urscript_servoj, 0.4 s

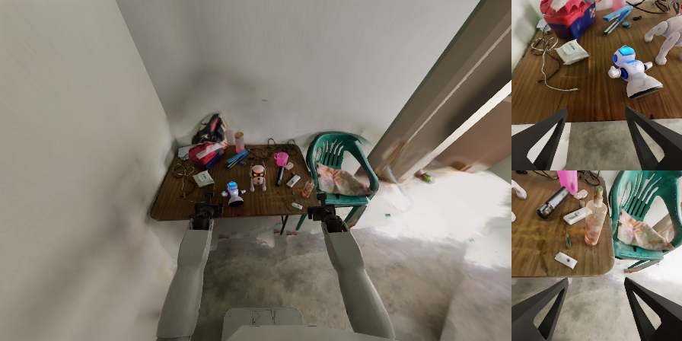R joints 7 -8 0 97 1 -40 0, 585 -293 114, 76 -9 -64, 1 -99 16, 89. L joints -6 8 1 -98 1 41 -1, 593 294 128, 77 9 -63, 1 -99 -13, 89. Torso joints -205. Base. Camera 158 58 865, 69 -1 -73, 0 -100 1
servoj([0.1175, -0.1483, -0.0048, 1.6879, 0.0168, -0.7068, 0.0028]) # right
rq_move(2) # right
servoj([-0.1044, 0.1421, 0.0157, -1.7043, 0.0198, 0.7158, -0.0120]) # left
rq_move(2) # left
set_torso([-0.205])
set_base([0.000, 0.000, 0.0000])

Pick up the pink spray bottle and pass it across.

rq_move(3) # right
set_base([0.014, 0.014, 0.0000])
